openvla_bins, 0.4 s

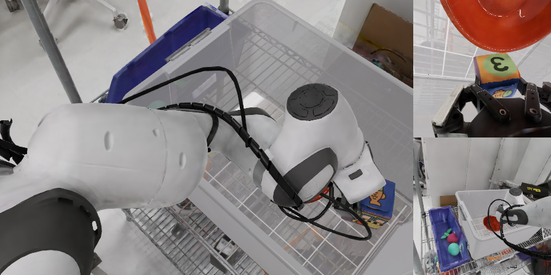R 306 111 817, 48 47 74, 36 -87 32, 70. Camera 829, 0 -51 -86

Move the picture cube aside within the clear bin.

129 128 129 128 128 128 255
